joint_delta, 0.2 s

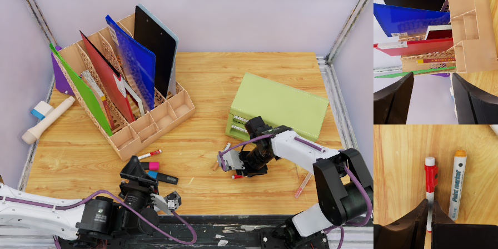R joints 23 88 45 -43 -21 -76, 210 -187 19, -8 36 -93, 98 18 -1, 9. L joints -94 47 24 -22 -74 42, 161 155 192, 95 -25 -20, -21 -2 -98, 51. Camera -167 7 972, 51 1 -86, 2 -100 -1

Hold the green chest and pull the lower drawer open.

R493468487498498493491 L557639472860583689501
